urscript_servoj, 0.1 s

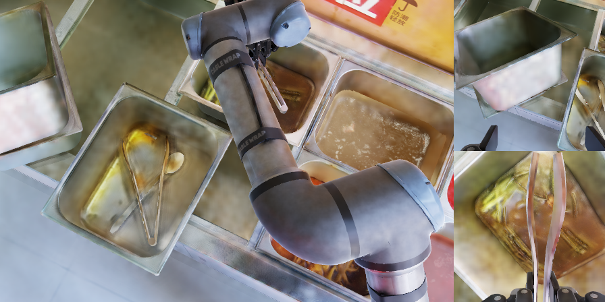R joints -65 -144 -46 -91 93 -10, 757 -94 226, -19 -4 -98, 56 -83 -7, 18. L joints -44 -53 -111 -85 69 42, 377 364 573, 48 -2 -88, -2 -100 1, 88. Camera 208 -76 1318, 29 3 -96, 10 -99 0
servoj([-1.1393, -2.5133, -0.8078, -1.5833, 1.6158, -0.1812]) # right
rq_move(203) # right
servoj([-0.7731, -0.9337, -1.9412, -1.4844, 1.2115, 0.7413]) # left
rq_move(0) # left

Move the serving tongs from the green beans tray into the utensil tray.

servoj([-1.1396, -2.4554, -0.6310, -1.8035, 1.6537, 0.0572]) # right
rq_move(254) # right
